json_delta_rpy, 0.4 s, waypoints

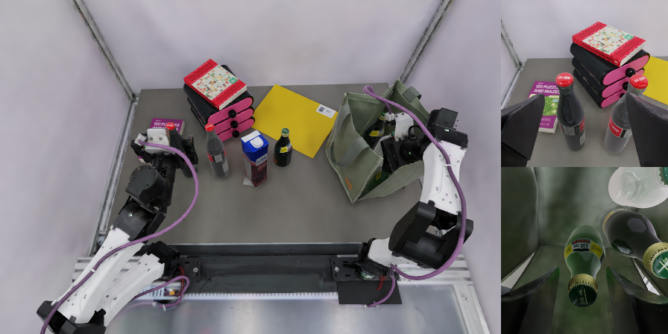R 279 -393 167, 46 19 -87, 36 -93 -1, 52. L 280 244 327, 100 0 6, 0 -100 0, 85. Camera -172 13 959, 49 3 -87, 0 -100 -4

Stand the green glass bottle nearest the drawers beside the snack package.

{"right": {"position": {"x": 1.5, "y": -0.8, "z": 0.0}, "rotation": {"roll": 0.0, "pitch": -0.4, "yaw": 0.0}, "grip": 0.60}, "left": {"position": {"x": 0.0, "y": 0.0, "z": 0.1}, "rotation": {"roll": 0.1, "pitch": 0.0, "yaw": 0.0}, "grip": 1.00}}
